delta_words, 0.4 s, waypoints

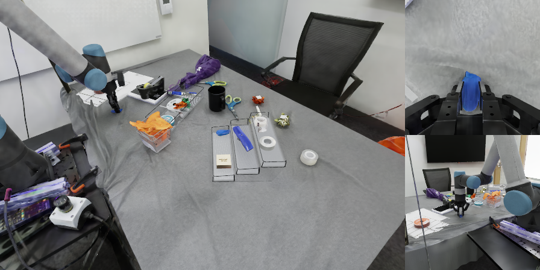R -458 589 867, 0 100 0, 31 0 -95, 18. Camera 611, -4 67 74, 100 6 0

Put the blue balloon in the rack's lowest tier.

R up 41 tipaway 0 close 18
